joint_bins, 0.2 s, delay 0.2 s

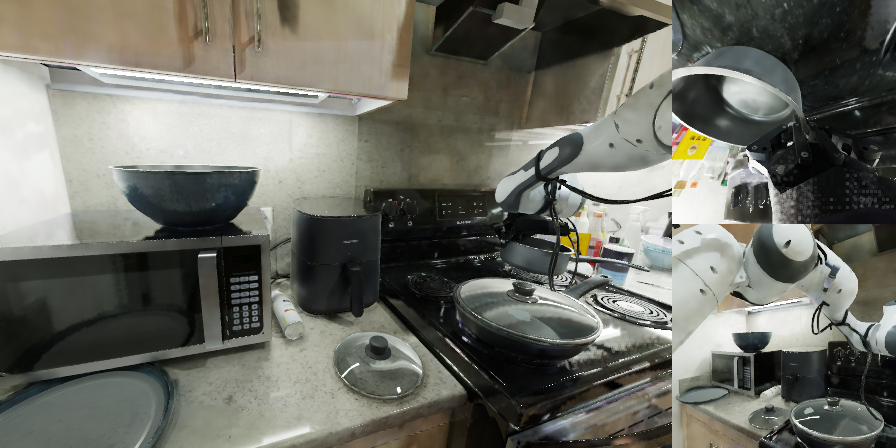R joints -24 39 -10 -86 12 154 -5, 709 -442 123, 43 -26 -86, 54 84 1, 8. Camera 158 442 386, 88 -41 -24, -41 -91 3

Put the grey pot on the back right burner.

124 137 128 137 129 129 128 1
